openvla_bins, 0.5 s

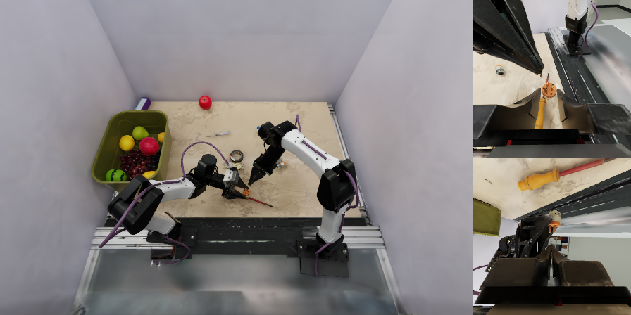R 58 94 841, -45 74 50, 75 62 -23, 3. L 34 141 883, 96 28 6, -21 82 -54, 32. Camera 953, 1 -52 -86

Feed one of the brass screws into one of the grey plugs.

128 128 128 128 128 128 0 128 129 128 127 128 128 0
